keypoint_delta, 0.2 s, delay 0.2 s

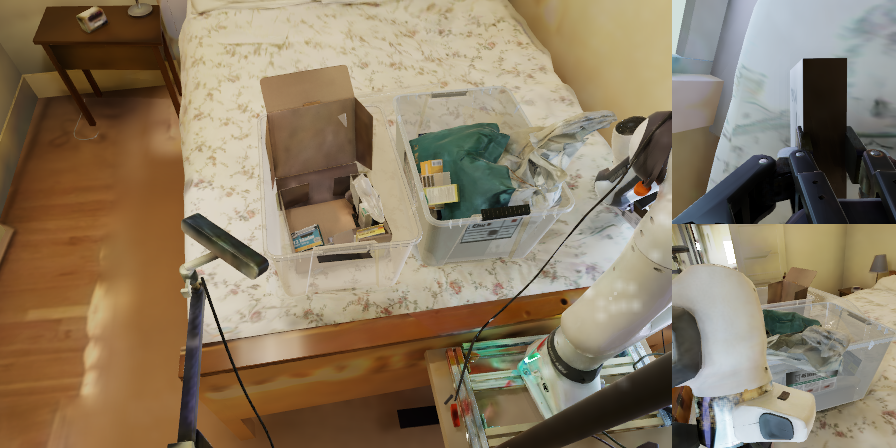R 858 1019 773, 49 87 -2, -81 45 -38, 25. Camera 1103, 0 82 57, 100 0 0

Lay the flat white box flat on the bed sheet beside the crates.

R507498510484509495525487514
